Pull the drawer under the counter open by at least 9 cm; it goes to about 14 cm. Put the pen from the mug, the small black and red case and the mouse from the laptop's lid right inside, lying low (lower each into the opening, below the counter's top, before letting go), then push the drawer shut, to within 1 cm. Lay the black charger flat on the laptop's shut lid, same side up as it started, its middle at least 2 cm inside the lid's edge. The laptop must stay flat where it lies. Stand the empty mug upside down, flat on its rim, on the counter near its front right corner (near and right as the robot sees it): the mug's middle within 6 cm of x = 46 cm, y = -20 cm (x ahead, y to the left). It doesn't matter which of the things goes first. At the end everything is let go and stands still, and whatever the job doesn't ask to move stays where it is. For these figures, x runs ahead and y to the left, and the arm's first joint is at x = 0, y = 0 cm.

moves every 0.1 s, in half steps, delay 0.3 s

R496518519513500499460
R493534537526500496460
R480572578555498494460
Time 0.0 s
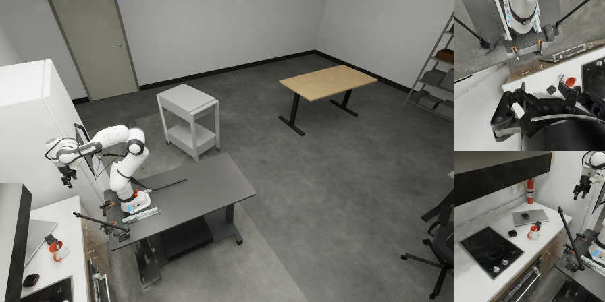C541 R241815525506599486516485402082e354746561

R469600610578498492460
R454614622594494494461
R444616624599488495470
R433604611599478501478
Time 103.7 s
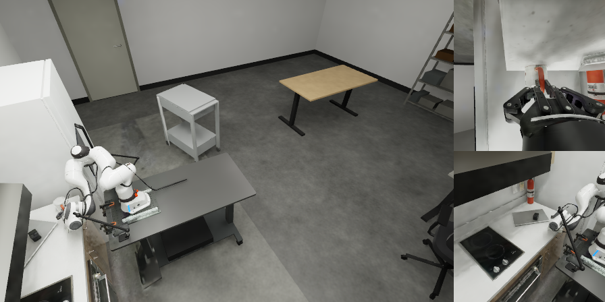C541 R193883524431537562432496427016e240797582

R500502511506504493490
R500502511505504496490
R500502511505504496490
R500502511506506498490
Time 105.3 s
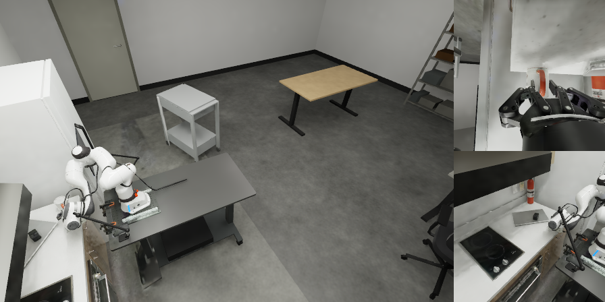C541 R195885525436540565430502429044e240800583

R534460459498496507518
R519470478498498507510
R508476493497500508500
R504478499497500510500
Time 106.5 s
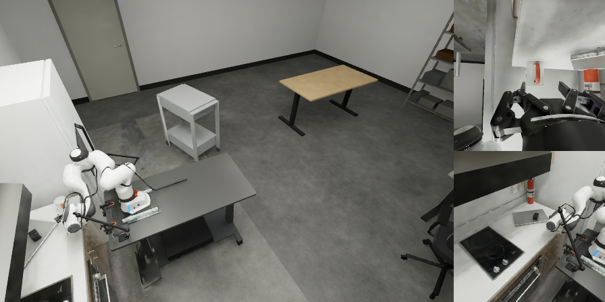C541 R202876516434538565430501429082e237804577

R494496502
R494498502
R496498500
hold
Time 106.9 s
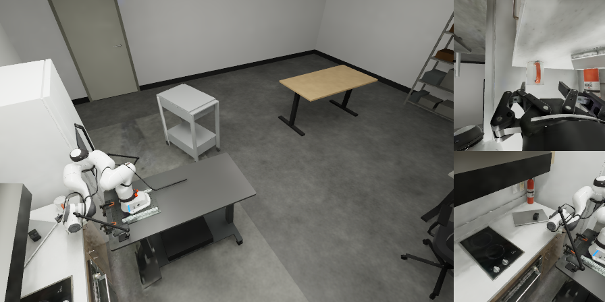C541 R203876516434538565430500428082e237804577

hold
R499504496
R499504496
R499504496
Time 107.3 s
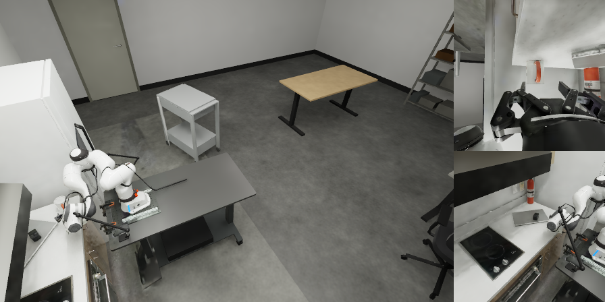C541 R202875517433537565430500428082e237803577

R499504498e500474489
R499506498e500446478
R499504498e502420467
Re504410460
R495492498
R492492497
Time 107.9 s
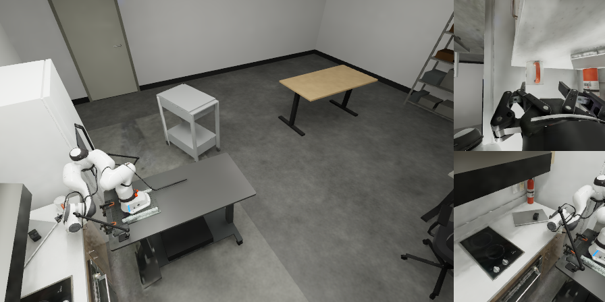C541 R202876516433538564431500428082e237801577

R495498498
R501508502
R505512502498504494500
R507512502498502494500
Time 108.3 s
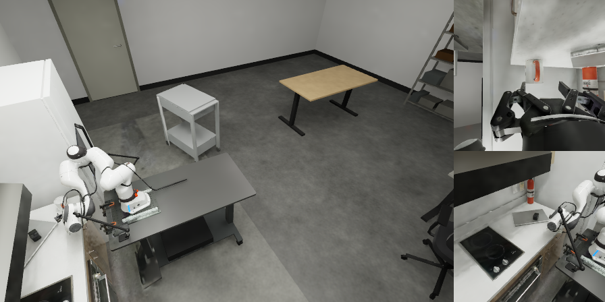C541 R202875516432536564431499427082e237791573

R506510500
R504506500
R504506500
R504504500
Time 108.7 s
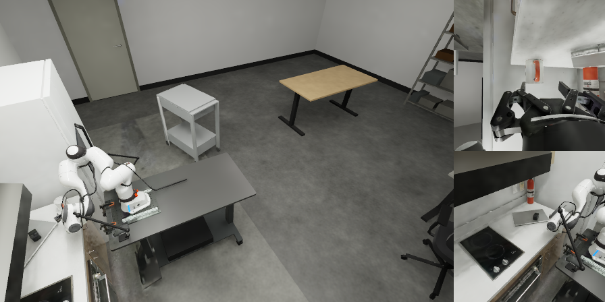C541 R201875516433536564431500428082e237789571

R504504500
R504504500
hold
hold
hold
